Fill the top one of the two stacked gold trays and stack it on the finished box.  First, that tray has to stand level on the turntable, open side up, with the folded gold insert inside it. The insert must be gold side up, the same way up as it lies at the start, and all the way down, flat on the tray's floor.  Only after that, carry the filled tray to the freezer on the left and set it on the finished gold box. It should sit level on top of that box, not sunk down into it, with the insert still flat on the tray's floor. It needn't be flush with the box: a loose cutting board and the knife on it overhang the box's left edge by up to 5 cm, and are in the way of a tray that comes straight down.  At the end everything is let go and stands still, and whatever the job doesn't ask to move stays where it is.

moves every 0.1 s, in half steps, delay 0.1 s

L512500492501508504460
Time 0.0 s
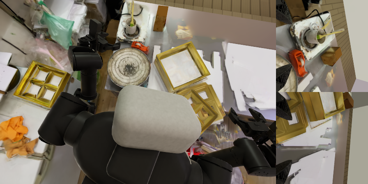C578 R637676271506559580600496495093e562671194 L465678377549558565580500440093e430671267

L523498485501516510460
L537498477502524516460
L546498470503530518468
L551500467502534520483
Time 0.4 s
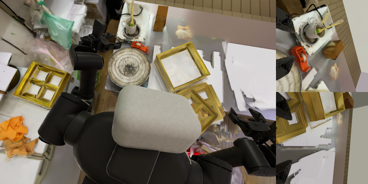C578 R637676271506559580600496495093e562671194 L472677373553562558569508428049e424669269

L549498467502534520492
L549496469504534520500
L549496469504532520500
L551496469504534520500
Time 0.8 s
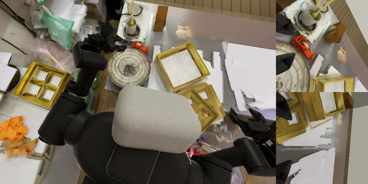C578 R637676271506559580600496495093e562671194 L482677366556569545549517414041e416665275

L551496469504534520500
L549496469504534520500
L549498469504534520500e497474549
L548498472504532520500e505476548
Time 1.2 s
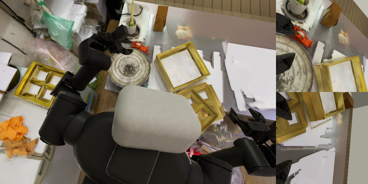C578 R637676271506559580600496495093e562671194 L492676360556576534524524406041e412659285

L549498469502532520500
L548496472504532520500
L548496472504534520500
L548500470502534520500
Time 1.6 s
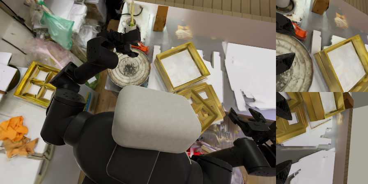C578 R637676271506559580600496495093e562671194 L502676353551583522498526404041e413653295

L547498474504532520500
L549496474504532520500
L548496472504532520500
L548496472504532520500e533450557
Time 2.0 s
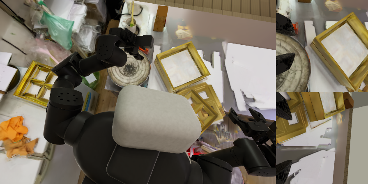C578 R637676271506559580600496495093e562671194 L511676347543590512472526408041e419646306

L549498469504534520500e535446557
L545496477506534521500
L549496474504532520500
L550496471503532518500
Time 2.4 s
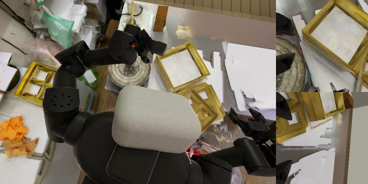C578 R637676271506559580600496495093e562671194 L521675341532595505448522418041e428637315

L550496471503532518500e555446539
L548496472504532520500e557438540
L545494477506534521500
L548496472504534520500
